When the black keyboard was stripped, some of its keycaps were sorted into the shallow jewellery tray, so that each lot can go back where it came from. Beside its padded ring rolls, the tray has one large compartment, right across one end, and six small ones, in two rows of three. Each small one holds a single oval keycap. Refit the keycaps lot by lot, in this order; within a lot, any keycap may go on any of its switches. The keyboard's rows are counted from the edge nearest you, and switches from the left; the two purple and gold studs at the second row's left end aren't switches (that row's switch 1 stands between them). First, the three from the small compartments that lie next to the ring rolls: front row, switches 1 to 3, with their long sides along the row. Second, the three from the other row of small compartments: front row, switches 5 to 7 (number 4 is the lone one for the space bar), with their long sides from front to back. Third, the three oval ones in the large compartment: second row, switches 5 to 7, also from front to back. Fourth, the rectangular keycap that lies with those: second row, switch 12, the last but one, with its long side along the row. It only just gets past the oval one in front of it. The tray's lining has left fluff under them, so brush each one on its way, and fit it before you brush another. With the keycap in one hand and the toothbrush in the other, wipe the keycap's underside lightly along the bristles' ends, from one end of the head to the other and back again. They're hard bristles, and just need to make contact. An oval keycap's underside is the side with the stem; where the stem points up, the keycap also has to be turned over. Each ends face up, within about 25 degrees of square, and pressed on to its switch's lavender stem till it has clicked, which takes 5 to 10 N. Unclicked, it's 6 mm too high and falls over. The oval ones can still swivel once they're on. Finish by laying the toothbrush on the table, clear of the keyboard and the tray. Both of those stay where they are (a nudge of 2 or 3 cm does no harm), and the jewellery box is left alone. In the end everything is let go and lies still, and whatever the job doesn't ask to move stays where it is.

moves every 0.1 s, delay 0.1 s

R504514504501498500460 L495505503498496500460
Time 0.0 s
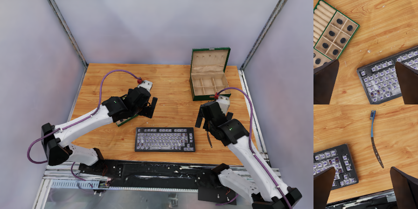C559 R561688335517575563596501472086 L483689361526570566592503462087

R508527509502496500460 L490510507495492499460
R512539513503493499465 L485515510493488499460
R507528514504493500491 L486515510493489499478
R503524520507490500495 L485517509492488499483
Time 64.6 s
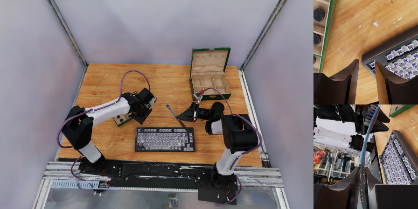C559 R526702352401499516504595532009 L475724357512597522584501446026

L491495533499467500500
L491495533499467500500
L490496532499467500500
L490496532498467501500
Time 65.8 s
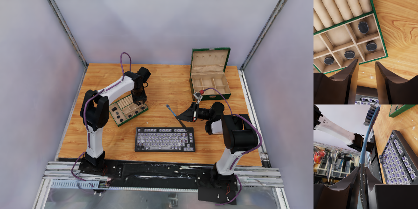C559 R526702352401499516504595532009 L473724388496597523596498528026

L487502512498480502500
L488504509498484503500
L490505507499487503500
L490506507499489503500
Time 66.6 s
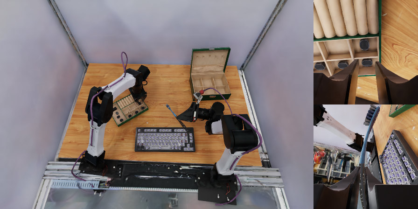C559 R526702352401499516504595532009 L471729394490598519587499549026

L491500506500493502500
L492498506501494502500
L492496505501495502500
L492496505501495502500
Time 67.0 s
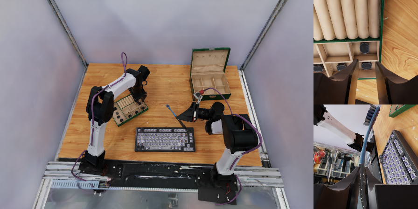C559 R526702352401499516504595532009 L471730394490598519586499552026

L492496505501496502500
L492497504500496502500
L494498501499498502500
L496500498
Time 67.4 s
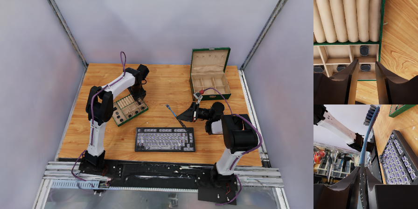C559 R526702352401499516504595532009 L470729396488597520584499554026

L498501497
L500501497
hold
hold
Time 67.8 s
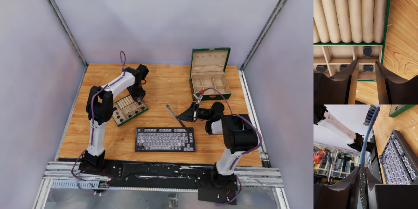C559 R526702352401499516504595532009 L469729396487597518583501555026

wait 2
L501503500
L501506500
L501509500
L501512500
L501512500
L500511499
L500509499
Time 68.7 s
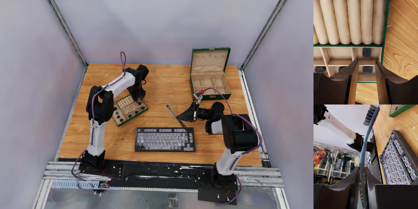C559 R526702352401499516504595532009 L469730396487597519583501555026

L500508498
L500508498
L500506498
L501503499
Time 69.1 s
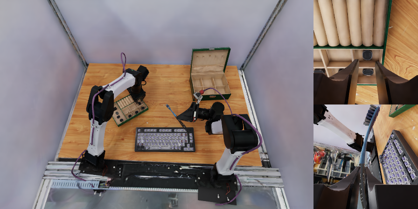C559 R526702352401499516504595532009 L469731396487597518583501555026

hold
hold
hold
hold
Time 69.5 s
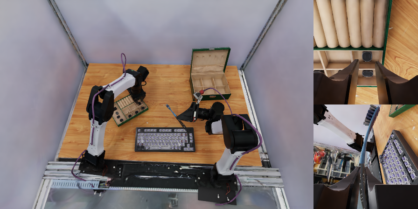C559 R526702352401499516504595532009 L469732396487597519583501555026

hold
L500504499
L500507499
L500508499
L501508500
L502509501
L502509501
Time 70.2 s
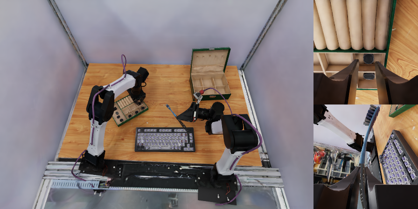C559 R526702352401499516504595532009 L469734395487597518583501555026

L502508501
L501507501
L502505501
L501503501
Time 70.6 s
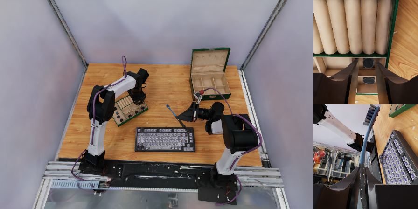C559 R526702352401499516504595532009 L469736395487597518583501555026

L501502501
hold
hold
hold
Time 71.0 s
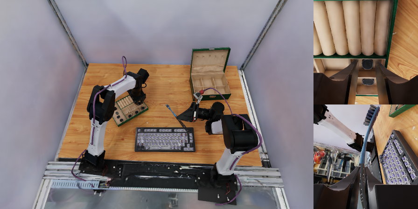C559 R526702352401499516504595532009 L469737396487597519583501555026

L501501500500500500474
L501501500500500500474
L501500500500500500485
L500500500500500500487
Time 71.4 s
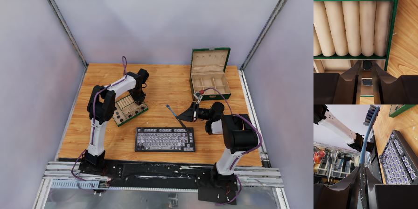C559 R526702352401499516504595532009 L469737396487597519583501555015

L500500500500500500487
L500500500500500500487
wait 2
L500483500
L500466500
L506450496501504499490
L512438494503509497490
L519443485504516495490
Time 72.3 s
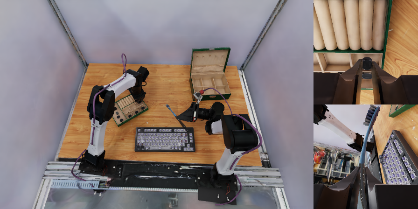C559 R526702352401499516504595532009 L469732396487597518584501555015

L525446478506522493490
L532449475508527491490
L534454474508529490490
L534460477508529490490
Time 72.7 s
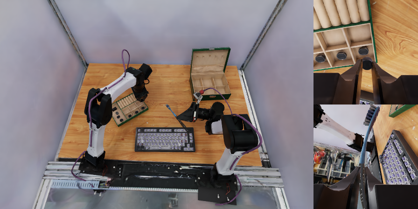C559 R526702352401499516504595532009 L476721391494597524592496538015

L535463480508529489490
L535464481509530489490
L536462480509530488490
L537460480510530488490
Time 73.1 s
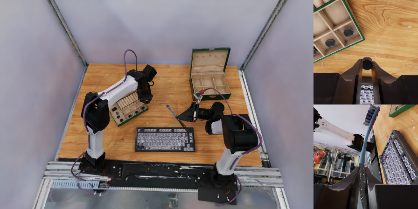C559 R526702352401499516504595532009 L485715384507596527599489513015

L537459480510530487490
L537460480510530487490
L537460479510531487490
L537460478510531487490
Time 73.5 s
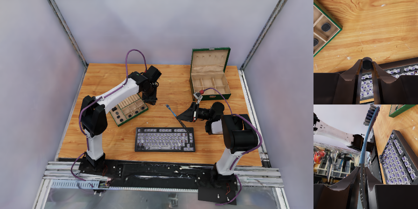C559 R526702352401499516504595532009 L495709378522593528597482486015

L538459478510531487490
L529463485509523488490
L528460488509521487490
L527458490509520487490
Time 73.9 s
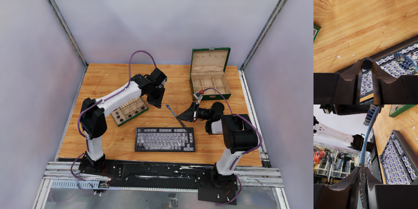C559 R526702352401499516504595532009 L503706371533591524590478462015

L528455490510520486490
L525457493509516487490
L522459492508514487490
L520460494508513488490
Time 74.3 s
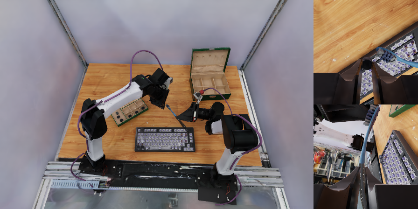C559 R526702352401499516504595532009 L507703368539589521582476449015

L519461494508512488490
L519461494508512488490
L518462494507511488490
L518462495507511488490
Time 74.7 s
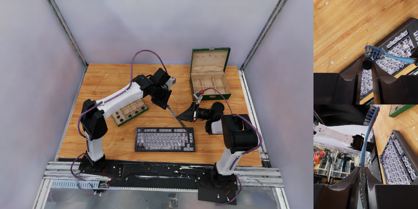C559 R526702352401499516504595532009 L510701366543588519578475442015

L518461495507510488490
L517463495507510488490
L516464496506508488490
L515465497505507489490
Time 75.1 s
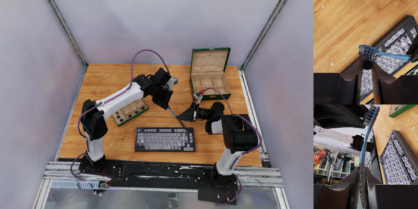C559 R526702352401499516504595532009 L511700365545588518574475438015

L514465499505505489490
L514465499505505489490
L512469499505504490490
L509474498504504491490
